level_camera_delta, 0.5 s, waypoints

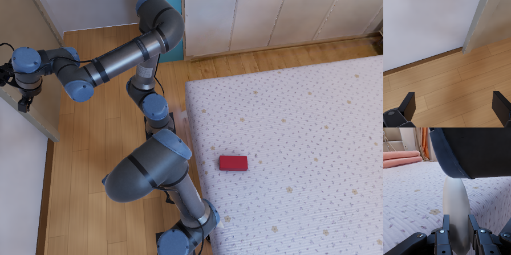R -8 1152 238, 79 12 -61, -62 9 -78, 24. L -645 862 579, -46 88 10, 16 -2 99, 88. Camera 1228, 0 88 47, 100 0 0

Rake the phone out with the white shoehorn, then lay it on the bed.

R626525539502477524476 L500500500500500500501
